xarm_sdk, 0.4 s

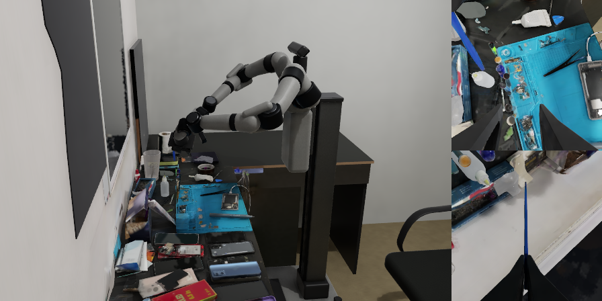R 527 -52 248, 67 44 -60, 7 76 65, 3. L 486 85 245, -12 -61 -78, -96 27 -6, 34. Camera 499 1796 872, -10 -93 -34, -99 11 0
right.set_servo_cartesian([526.7, -51.7, 247.6, 132.9, 28.3, 147.3])
right.set_gripper_position(26)
left.set_servo_cartesian([486.4, 85.0, 245.3, -175.7, -38.4, -108.4])
left.set_gripper_position(318)

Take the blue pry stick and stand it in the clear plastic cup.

right.set_servo_cartesian([593.8, -141.3, 274.2, 154.6, 32.9, 151.5])
right.set_gripper_position(0)
left.set_servo_cartesian([393.5, 153.6, 188.7, -170.6, -24.6, -140.3])
left.set_gripper_position(334)
